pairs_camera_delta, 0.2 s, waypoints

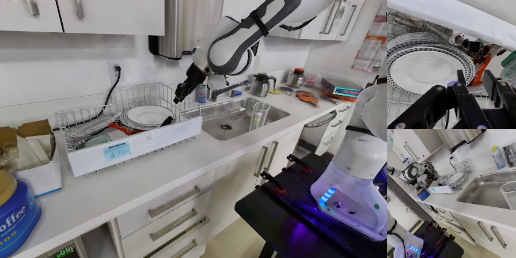R -61 -120 770, -54 64 55, -44 34 -83, 30. Camera 1252, 7 -87 -50

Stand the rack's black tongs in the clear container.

position x=+7 y=+12 z=-19 rotation rx=-3.3 ry=+2.4 rz=+2.4 grip=-1
